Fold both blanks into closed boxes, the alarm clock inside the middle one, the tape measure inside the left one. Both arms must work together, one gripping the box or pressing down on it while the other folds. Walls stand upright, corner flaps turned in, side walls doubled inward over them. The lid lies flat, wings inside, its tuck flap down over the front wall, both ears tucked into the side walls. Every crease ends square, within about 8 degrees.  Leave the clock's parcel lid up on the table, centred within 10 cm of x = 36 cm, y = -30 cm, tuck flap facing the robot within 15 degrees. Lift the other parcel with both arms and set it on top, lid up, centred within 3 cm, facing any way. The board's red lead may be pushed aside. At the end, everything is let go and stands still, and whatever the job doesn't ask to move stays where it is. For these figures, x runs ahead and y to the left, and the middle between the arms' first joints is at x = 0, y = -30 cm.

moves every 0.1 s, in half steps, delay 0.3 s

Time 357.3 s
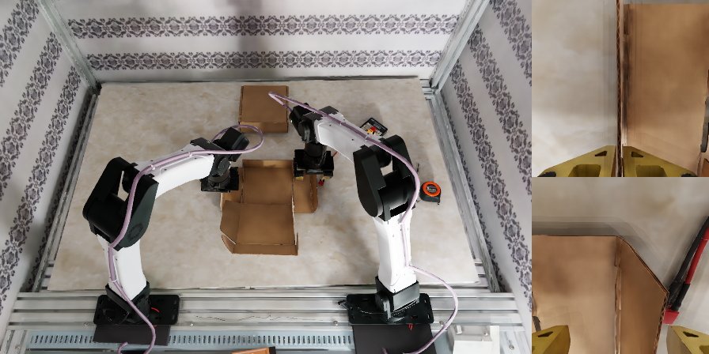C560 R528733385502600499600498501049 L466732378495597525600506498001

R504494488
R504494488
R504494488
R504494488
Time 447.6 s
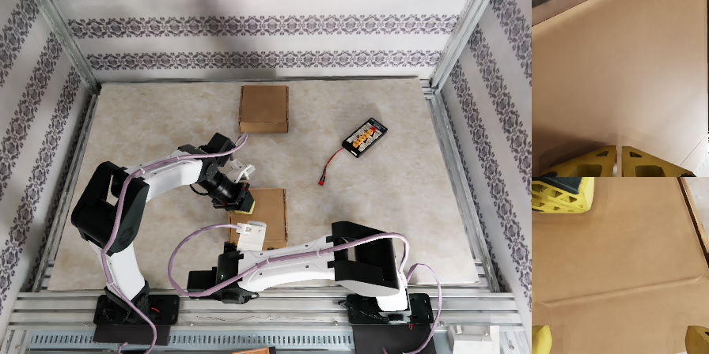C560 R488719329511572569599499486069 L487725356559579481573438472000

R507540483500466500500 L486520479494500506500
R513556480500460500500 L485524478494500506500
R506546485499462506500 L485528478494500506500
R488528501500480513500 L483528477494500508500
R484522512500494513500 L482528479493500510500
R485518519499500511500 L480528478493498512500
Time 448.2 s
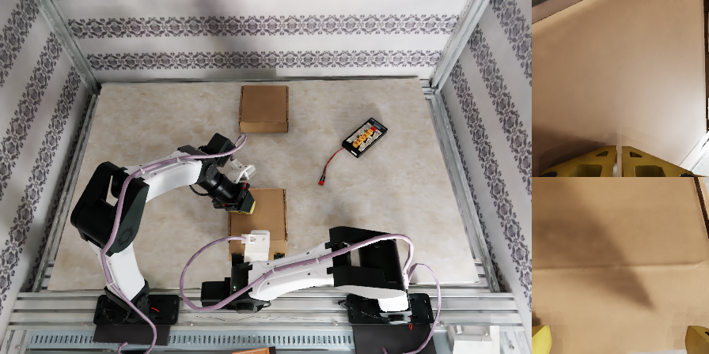C560 R493728326506571570600493499069 L487725355560578481572437471000

R496524525499502506500 L479528480493498512500
R505528530 L479528480493498512500
R511528531 L479528480493500512500
R510522528 L479528480493500512500
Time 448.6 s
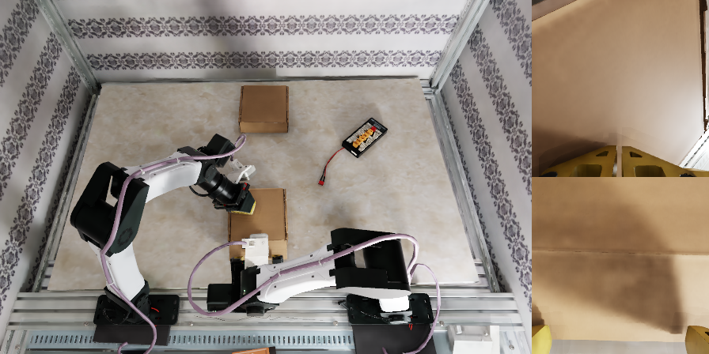C560 R490732326497571570600499505069 L487725355561577482571436471000

R509518525 L479528480493500512500
R508518527 L479528480493500512500
R508516527 L479528480493500512500
R511516522 L479528480493500512500
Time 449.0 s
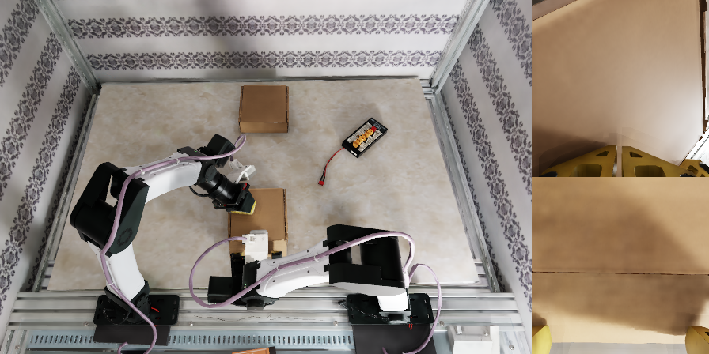C560 R490734330498571570600499504069 L487725355561577482572436471000

R512514520 L479528480493500512500
R511514522 L479528480493500512500
R512512520 L479528480493500512500
R512512516 L479528480493500512500
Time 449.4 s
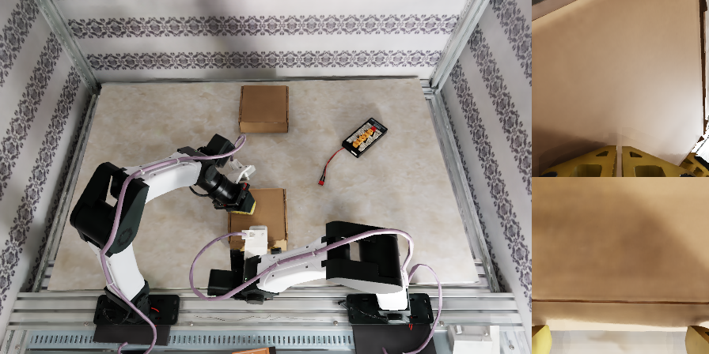C560 R489735332498571570600499504069 L487725355561577482572436471000

R512510511 L479528480493500512500
R512510511 L479528480493500512500
R512510511 L479528480493500512500
R510510510 L479528480493500512500
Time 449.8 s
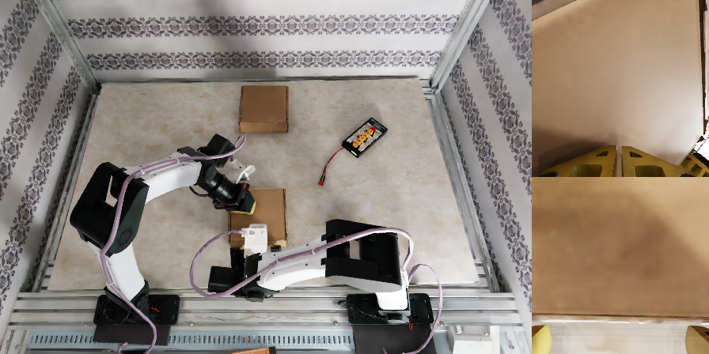C560 R489735334498571570600499505069 L487725355561577482571436471000

R508508511497502501500 L479528480493500512500
R506504510 L479528480493500512500
R503500506 L479528480493500512500
R500498504 L478528477492500514500
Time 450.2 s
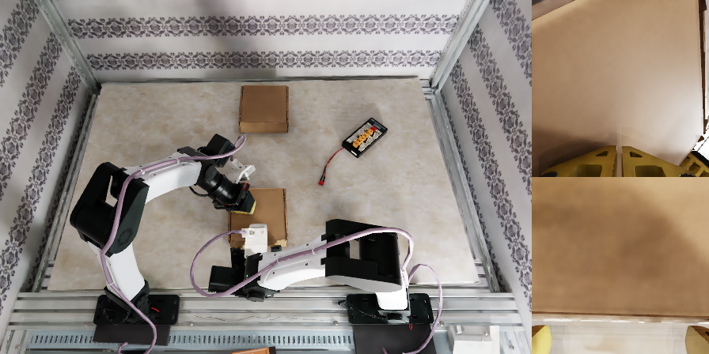C560 R489736334498572570600498505069 L487725356562577482571436471000

R503498504 L478528477492500514500
R503498504 L478528477492500514500
R501496503 L478526477491500513500
R500496504 L478526477491500513500
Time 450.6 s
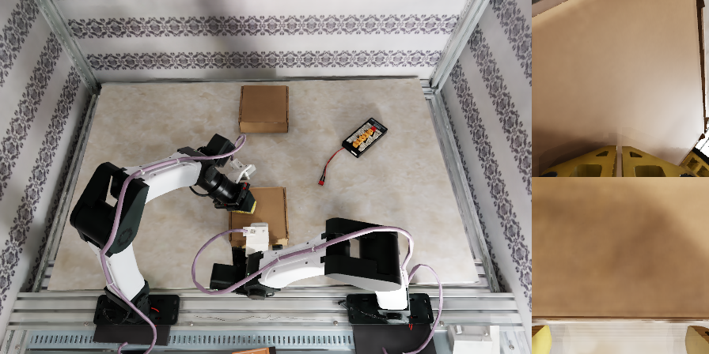C560 R490737335498572569600498505069 L488725356562577483571436471000

R500494504 L478528477492500514500
R501494503 L478528477492500514500
R501494503 L478528477491500513500
R501494503 L478526477491500513500
R496478478503500504500 L478528477492500514500
R493460453502498505500 L478526477491500513500
R493460453502498505500 L478528477491500513500
R509416462502498505500 L470492484493498512500
R525378475 L460458490496498512500
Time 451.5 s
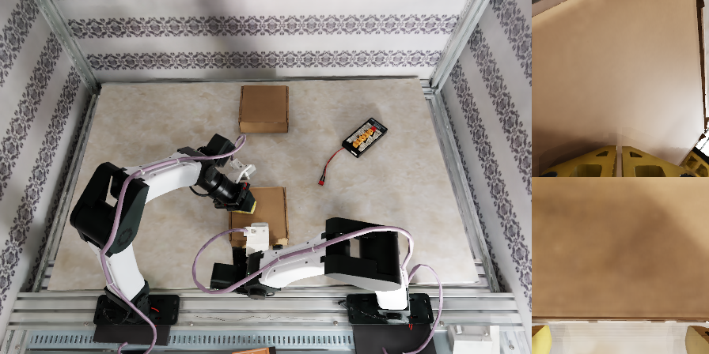C560 R490737335498572569600498504069 L488725356562577483571436471000

R541360504504496505460 L452436504502498510500
R551364527505490503460 L451414519510502507500
R545420551508480498460 L463426548523504499500
R538472568510474490470 L471450559531508496500
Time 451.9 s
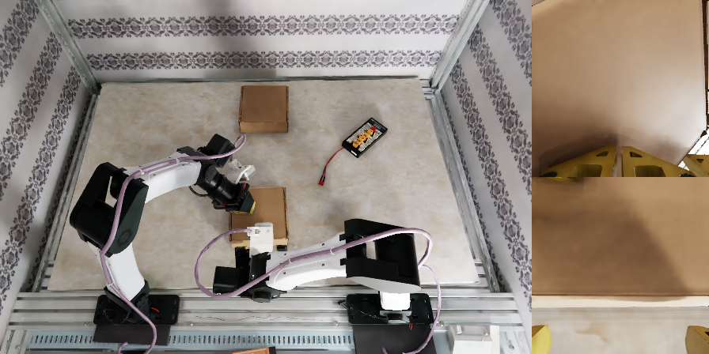C560 R493723332495571570600503505050 L485724355559579481574438473000

R520508569510466490480 L475478564533510497500
R489508551508466498500 L481484556529510497500
R471494550507464508500 L486486572535512494500
R461484556508460515500 L488492586540512494500
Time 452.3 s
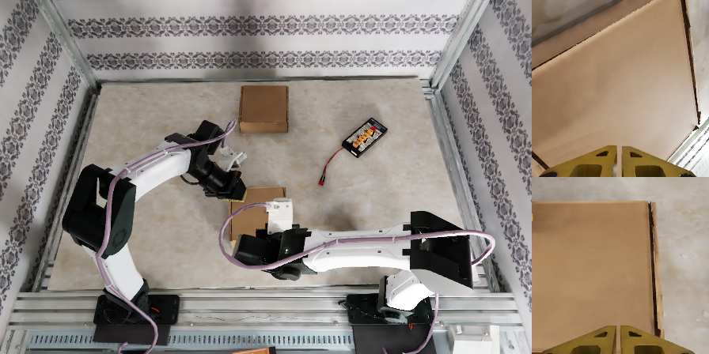C560 R503714342494569572600501507000 L481718362559580488574440468000

R469486567508460515500 L485494601545512492500
R467488571508458515500 L484492610548512491500
R458486570508454515500 L486488615550512491500
R453484570508452518500 L486486615550512491500
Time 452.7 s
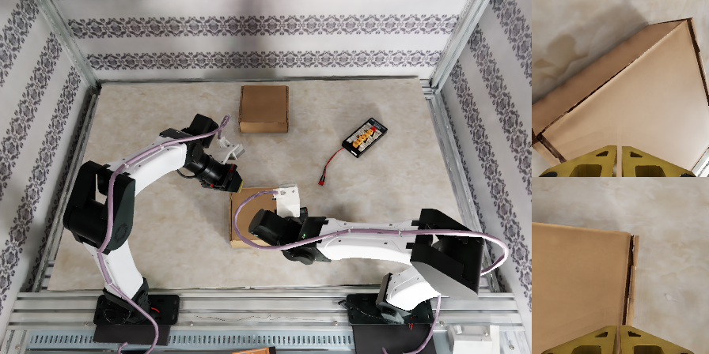C560 R508718354491567574599496516000 L479718370560580495572444459000

R452486572510452519500 L488484612549514492500
R453492570509450516500 L489482610549514492500
R453498570509450516500 L490480608549514492500
R451492571511450517500 L487482604548512491500
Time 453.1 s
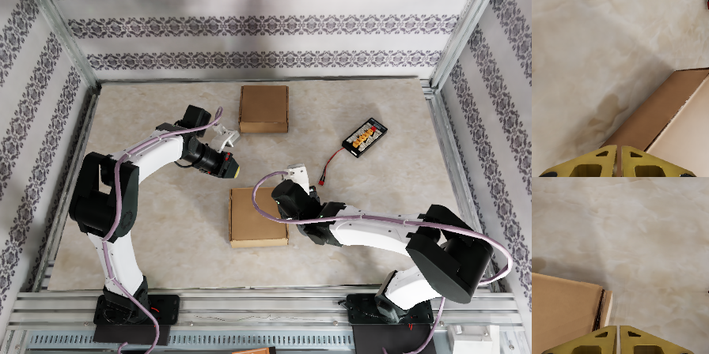C560 R512719369483565574597498525000 L476720383563578507569450447000

R447482574513450518500 L488480603549512490500
R442472578516450520500 L490478604549512490500
R434456560518456521500 L496474580540512489500
R435454563520456522500 L497472582540512489500
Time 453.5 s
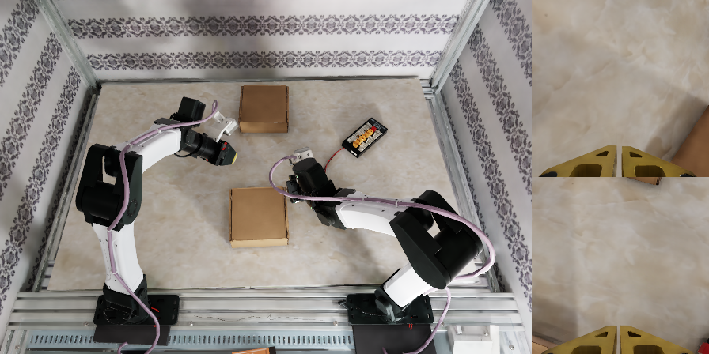C560 R517724383474565571593498536000 L473722398564574520565460436000

R439458567518454521500 L495470586542514489500
R448466584516454520500 L491472597545514488500
R455468589519454519500 L486474602547514489500
R450468585519452519500 L488474603547514489500
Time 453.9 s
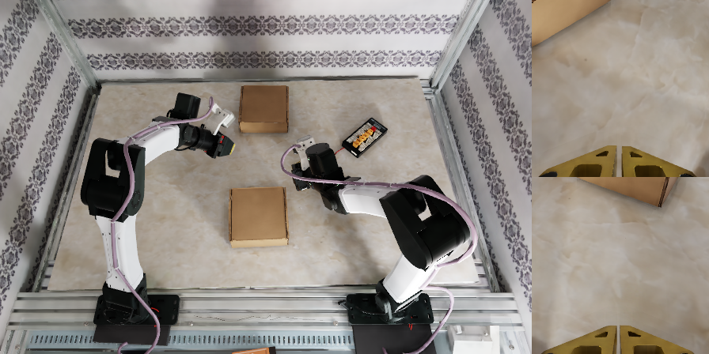C560 R518724392465562570589500545000 L472723406567570527563467430000

R450468580519450519500 L491470602549514490500
R450468580520450518500 L490470599550514488500
R453470579520450518500 L488470598551514489500
R455474576518450517500 L487470597550514491500
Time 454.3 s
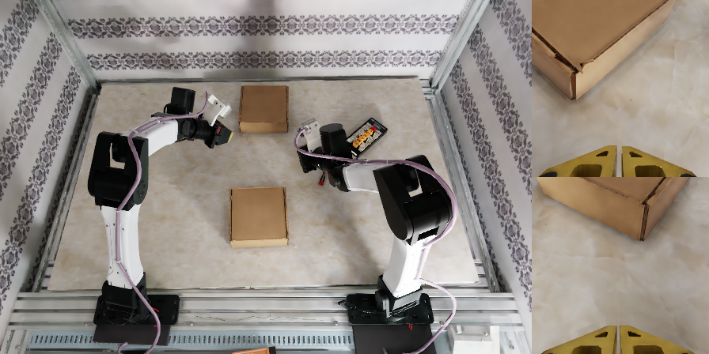C560 R521725407456559568584501554000 L470725419570563535560476423000

R457480572517450516500 L488470595549514490500
R460486567512450516500 L487470593546514491500
R457492559509452514500 L487470584543512491500
R454494530505458512500 L488472561535510494500
